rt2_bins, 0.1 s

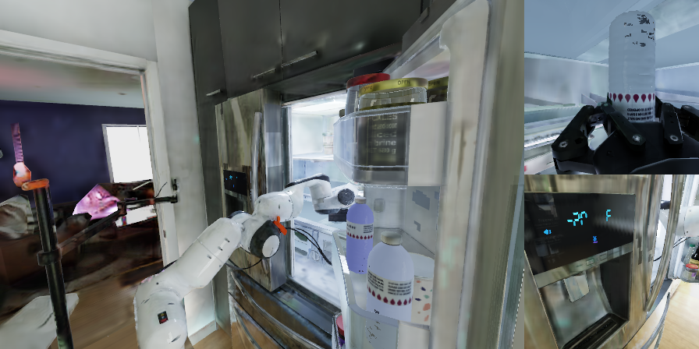R 944 105 312, 72 61 -33, -64 77 0, 59. Camera -75 -583 661, 59 79 -15, 80 -60 -4

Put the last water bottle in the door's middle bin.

0 128 128 128 128 128 128 199
